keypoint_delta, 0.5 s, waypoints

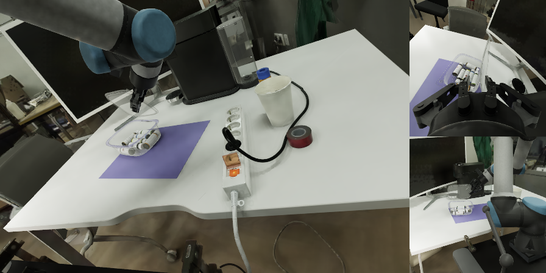R -318 211 686, -65 64 41, 29 -29 91, 40. Camera 361, -21 50 84, 92 39 0

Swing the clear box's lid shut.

R484510476513514499490488502
